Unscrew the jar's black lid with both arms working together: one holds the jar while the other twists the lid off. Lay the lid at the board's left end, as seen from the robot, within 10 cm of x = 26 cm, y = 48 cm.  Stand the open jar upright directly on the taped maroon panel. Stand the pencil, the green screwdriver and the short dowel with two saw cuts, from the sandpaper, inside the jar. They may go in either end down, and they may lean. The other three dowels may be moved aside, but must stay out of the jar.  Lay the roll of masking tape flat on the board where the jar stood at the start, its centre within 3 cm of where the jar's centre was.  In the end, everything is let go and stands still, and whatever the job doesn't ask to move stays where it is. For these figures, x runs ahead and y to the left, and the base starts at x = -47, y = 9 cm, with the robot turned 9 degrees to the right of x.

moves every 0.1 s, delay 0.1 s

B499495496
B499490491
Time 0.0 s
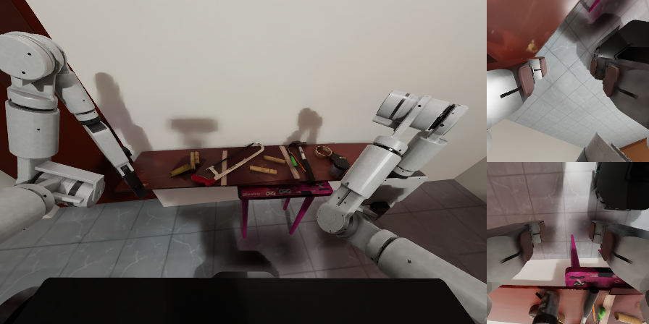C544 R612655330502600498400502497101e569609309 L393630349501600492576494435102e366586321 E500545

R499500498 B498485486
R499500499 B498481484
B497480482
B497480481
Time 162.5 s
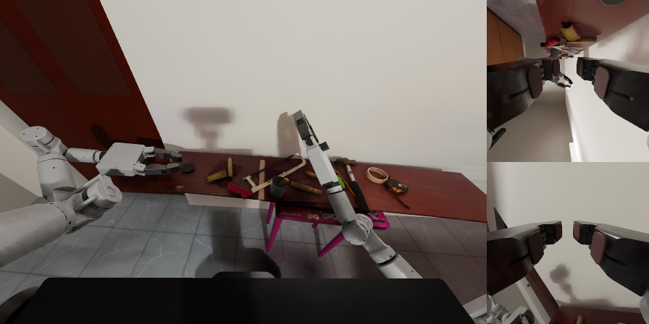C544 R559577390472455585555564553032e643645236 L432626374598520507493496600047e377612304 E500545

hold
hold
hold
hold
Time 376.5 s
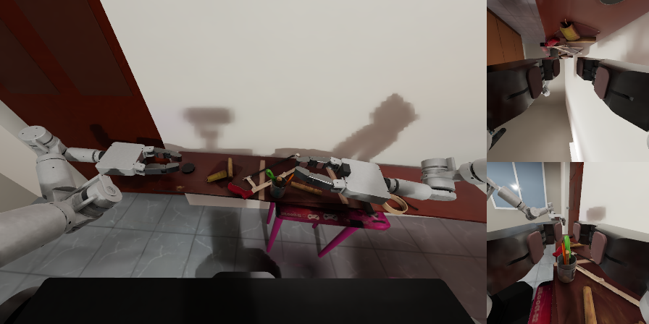C544 R554610351404500530530501596035e665531295 L431625374598520508493495600047e377612304 E500545

hold
hold
hold
hold
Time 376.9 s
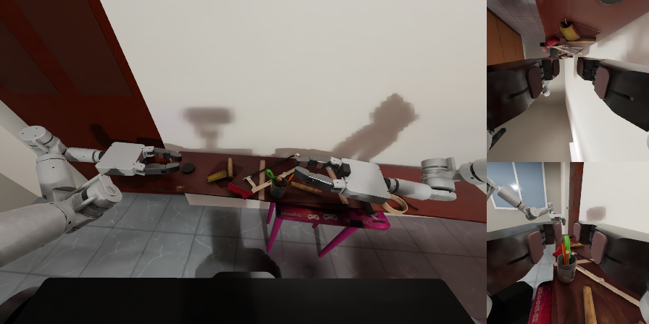C544 R554610351404500530530501596036e665531295 L431625374598520508493495600045e377612304 E500545

hold
hold
hold
hold
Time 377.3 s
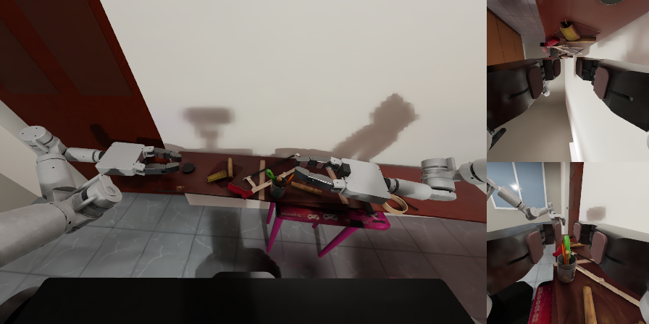C544 R554610351404500530530501596035e665531295 L431625374598520508493495600043e377612304 E500545

hold
hold
hold
L500499500500500500505
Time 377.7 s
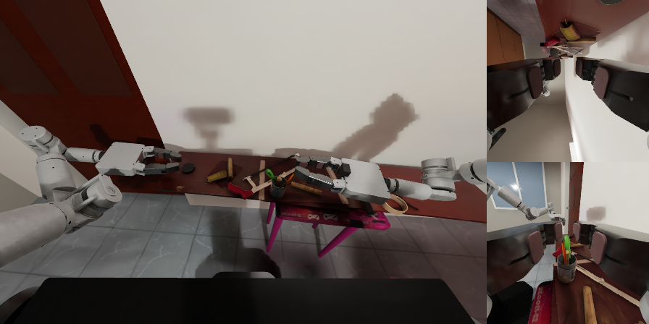C544 R554610351404500530530501596035e665531295 L431625374598520508493495600045e377612304 E500545

hold
hold
L500500500500500500505
hold
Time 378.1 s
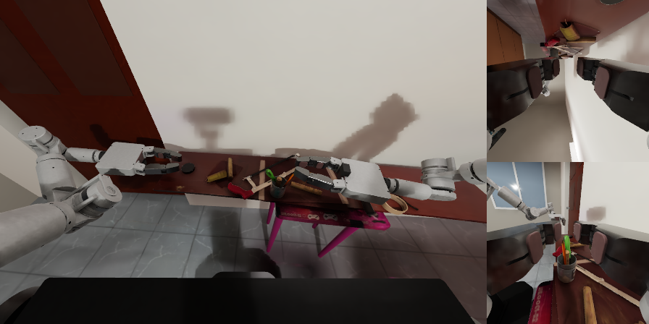C544 R554610351404500530530501596036e665531295 L431625374598520508493495600046e377612304 E500545

hold
L500500500500500500507
hold
hold
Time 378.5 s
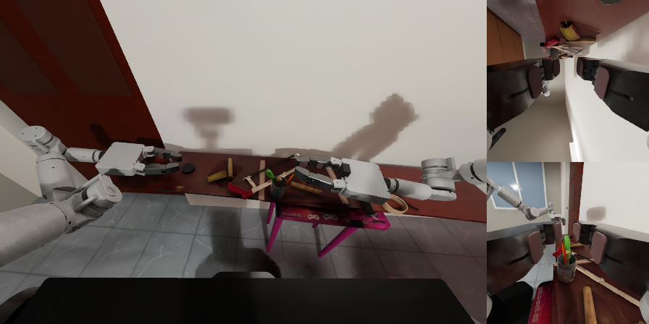C544 R554610351404500530530501596035e665531295 L431625374598520508493495600044e377612304 E500545

L500500500500500500505
hold
hold
L500500500500500500505
